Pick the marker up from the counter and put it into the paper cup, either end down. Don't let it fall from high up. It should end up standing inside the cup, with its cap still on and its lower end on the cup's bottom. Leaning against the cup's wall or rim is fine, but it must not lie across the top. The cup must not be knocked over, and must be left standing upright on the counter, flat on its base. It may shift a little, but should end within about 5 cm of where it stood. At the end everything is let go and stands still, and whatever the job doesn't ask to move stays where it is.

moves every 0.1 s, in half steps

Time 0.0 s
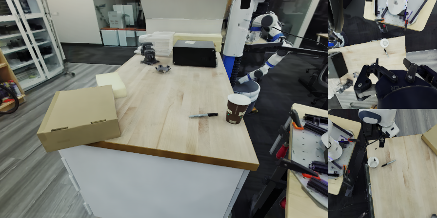C534 R555510381517598511465516408088e654437326

R487524505498496494495
R473546507495492491495
R458570513494488487489
R445582517493484486493
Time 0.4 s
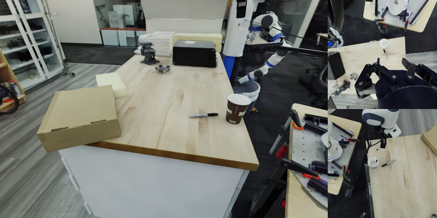C534 R553514381520598509467515407080e650436328

R440586521494482483495
R450558520495486487500
R448554520498486488493
R446554521498486488493
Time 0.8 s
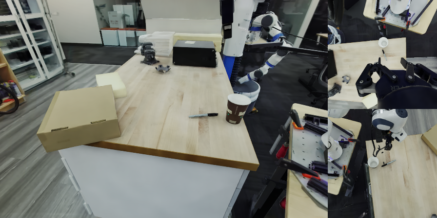C534 R548527383526596506474513404073e639436335

R442562522498484488495
R452548519497486491500
R450554520497486491493
R448558522496486489493
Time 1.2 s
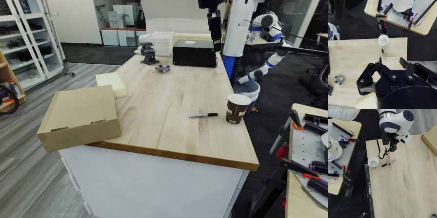C534 R542536384531595505480512403067e629437340

R445568523498486488495
R452552519499488490500
R452560519497488491494
R450564521497486491493
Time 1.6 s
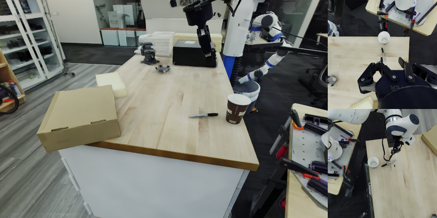C534 R537547386537593505485511402058e618440347

R447572523496484489500
R456556519497488491500
R456562519497488491494
R454566520497486491494
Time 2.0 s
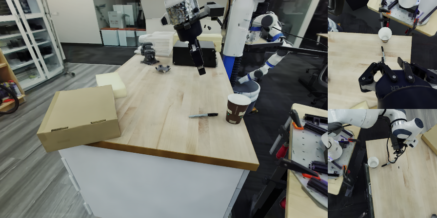C534 R533556388541591504490509401053e610444352

R453576523496484489500
R460558518499488492500
R462566518497488492500
R462570519497486491500
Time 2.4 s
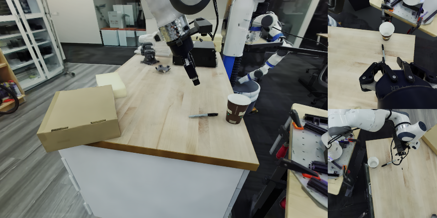C534 R529568389546589504496506400049e600451357

R463580521496484489500
R468562517499488492500
R472568518497488491500
R475574519497486491500
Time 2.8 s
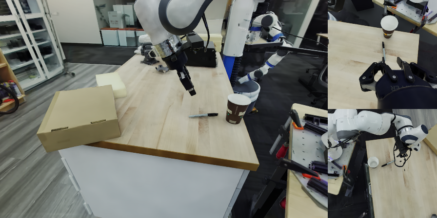C534 R527579390550586504501504400049e592458360

R477576521496486489500
R479564518499488490500
R482558517499490492500
R487548517500490494500
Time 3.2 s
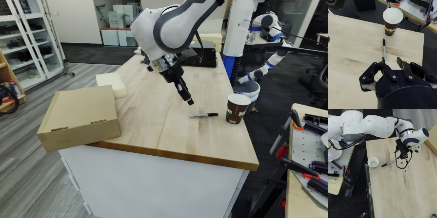C534 R526590391554584504506501400049e586466363

R491540518501490496500
R491534518501492496500
R491528516501492497500
R489522517501494497500
